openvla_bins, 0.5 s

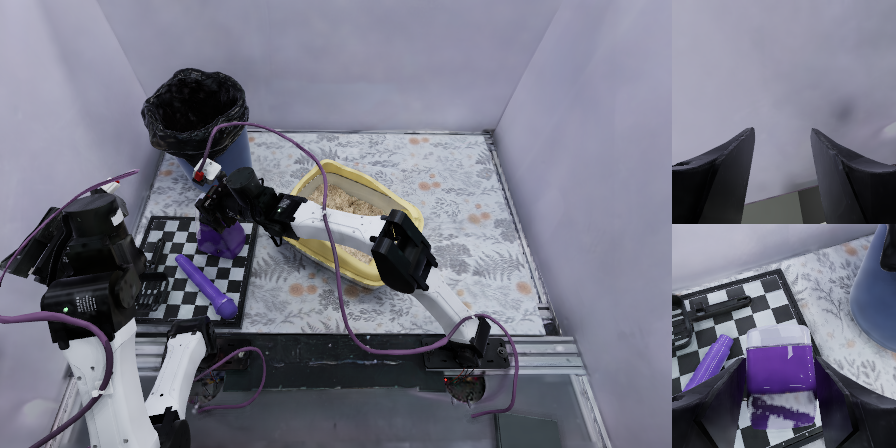R -305 -36 847, -90 -14 42, 36 -78 51, 54. L -464 66 533, -91 -12 39, 30 45 84, 45. Camera 887, 2 -54 -84

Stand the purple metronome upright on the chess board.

126 123 123 130 124 131 248 128 128 128 128 128 128 138
